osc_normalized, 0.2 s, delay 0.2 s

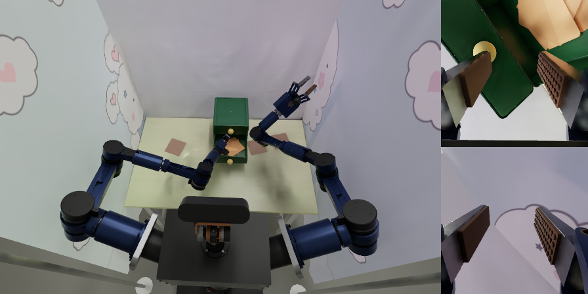R 654 -381 475, 45 -69 57, -20 -70 -69, 46. L 529 -4 189, 79 -21 -57, -38 56 -73, 46. Camera -187 -29 1282, 52 3 -85, 4 -100 -1

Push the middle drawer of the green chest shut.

[0.000, 0.000, 0.000, 0.000, 0.000, 0.000, -0.20, -0.112, -0.045, 0.000, 0.214, -0.069, -0.093, -0.21]
